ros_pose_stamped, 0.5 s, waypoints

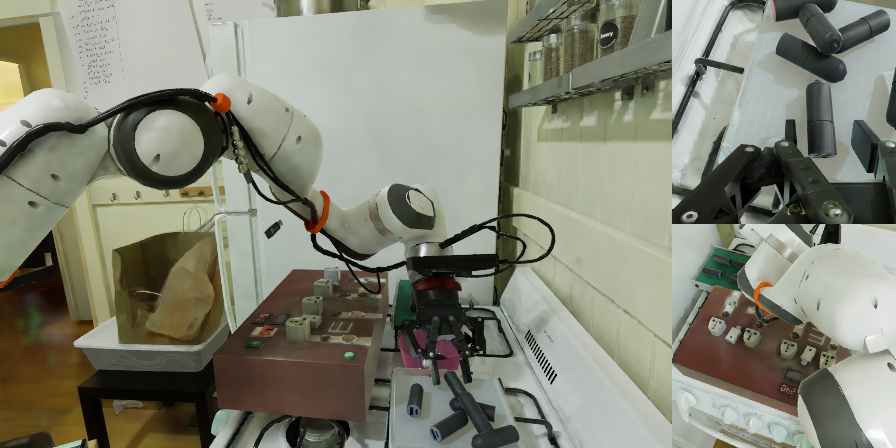R 656 -72 52, -24 -61 -75, -94 34 2, 45. Camera 278 -530 420, 38 90 -20, 92 -39 -4
pose: {position: {x: 0.6564, y: -0.0715, z: 0.0517}, orientation: {x: 0.540, y: -0.765, z: 0.195, w: 0.293}}
gripper: {position: 0.0446}

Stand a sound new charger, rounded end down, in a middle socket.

pose: {position: {x: 0.6581, y: -0.0702, z: 0.0507}, orientation: {x: 0.545, y: -0.767, z: 0.194, w: 0.279}}
gripper: {position: 0.0439}
